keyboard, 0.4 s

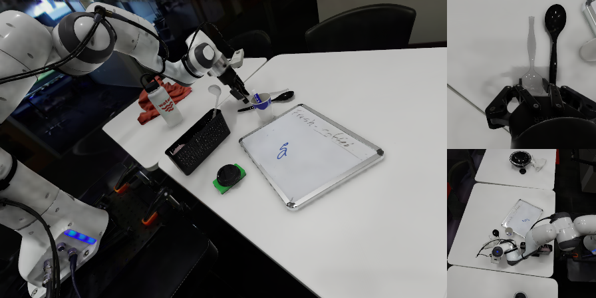R -92 486 896, 32 95 -5, -13 -1 -99, 56. Camera 508, -26 61 75, 92 39 0

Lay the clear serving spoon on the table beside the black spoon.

> x40
